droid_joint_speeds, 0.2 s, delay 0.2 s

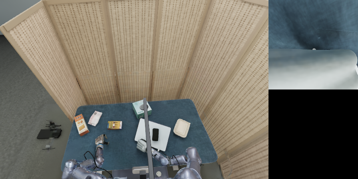R joints 38 -108 18 -86 -59 37 -106, 354 -32 18, 17 -13 -98, 39 92 -6, 12, tips -21 99 108, -41 114 136, -45 75 100, -54 73 77, -71 74 70. L joints -29 -87 -19 -92 30 60 25, 401 306 40, 25 -57 -78, 88 47 -5, 37, tips -2 93 119, 15 125 148, 22 79 88, 35 79 70, 53 83 64. Camera -86 28 1276, 68 1 -74, -2 -100 -3

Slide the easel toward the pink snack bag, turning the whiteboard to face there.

[0.11, -0.08, 0.04, 0.07, 0.14, 0.01, -0.07, 1.00, 0.000, 0.000, 0.000, 0.000, 0.000, 0.000, 0.000, 0.000, 0.000, 0.000, 0.000, 0.000, 0.000, 0.000, 0.000, 0.00, 0.00, 0.00, 0.00, 0.00, 0.00, 0.00, 0.64, 0.000, 0.000, 0.000, 0.000, 0.000, 0.000, 0.000, 0.000, 0.000, 0.000, 0.000, 0.000, 0.000, 0.000, 0.000]
